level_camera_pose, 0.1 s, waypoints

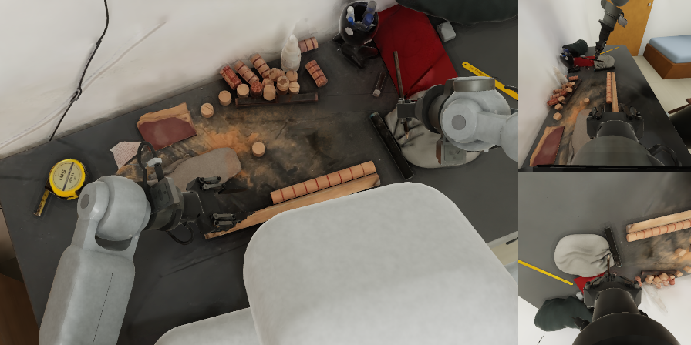R 267 1302 489, -14 90 41, -99 -10 -13, 7. L -24 1276 300, 68 70 23, 32 -1 -95, 44. Camera 1365, 0 96 27, 100 0 0
R567826372486590541401490487007 L494819325568570523532499405044

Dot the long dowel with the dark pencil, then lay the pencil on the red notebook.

R574827400491596526405500469000 L494818325568569522531500405045
